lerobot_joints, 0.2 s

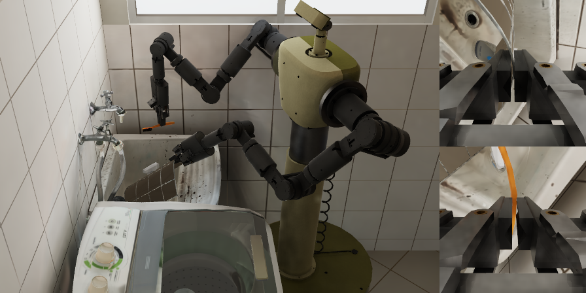R joints -45 97 114 -97 -36 131 -52, 460 -420 416, -1 -10 -100, 22 -97 9, 4. L joints -118 -114 159 -78 -1 63 -118, 476 -175 389, 43 -62 -66, 45 -49 75, 2. Camera 871 1411 1560, -28 -78 -56, -94 34 0
{"right_j1.pos": -45.3, "right_j2.pos": 96.8, "right_j3.pos": 113.6, "right_j4.pos": -97.3, "right_j5.pos": -36.5, "right_j6.pos": 131.0, "right_j7.pos": -51.9, "right_grip.pos": 5, "left_j1.pos": -117.9, "left_j2.pos": -113.8, "left_j3.pos": 159.4, "left_j4.pos": -77.8, "left_j5.pos": -1.4, "left_j6.pos": 63.0, "left_j7.pos": -117.9, "left_grip.pos": 3}

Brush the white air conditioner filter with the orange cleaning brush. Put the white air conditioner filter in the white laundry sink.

{"right_j1.pos": -46.2, "right_j2.pos": 96.6, "right_j3.pos": 114.8, "right_j4.pos": -97.6, "right_j5.pos": -37.1, "right_j6.pos": 130.0, "right_j7.pos": -49.4, "right_grip.pos": 0, "left_j1.pos": -116.6, "left_j2.pos": -113.9, "left_j3.pos": 159.5, "left_j4.pos": -75.7, "left_j5.pos": 0.2, "left_j6.pos": 60.4, "left_j7.pos": -118.5, "left_grip.pos": 0}
